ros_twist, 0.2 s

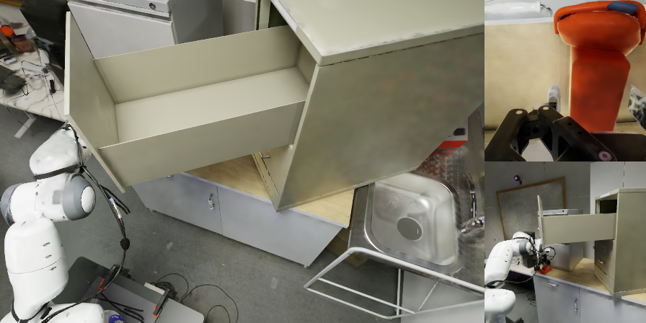R 717 324 56, 21 -1 -98, 1 100 0, 78. Camera 149 -455 1115, 52 21 -83, 40 -92 2

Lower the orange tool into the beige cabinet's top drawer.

twist: {linear: {x: 0.000, y: 0.000, z: 0.000}, angular: {x: 0.00, y: -0.02, z: -0.01}}
gripper: {position: 0.037}
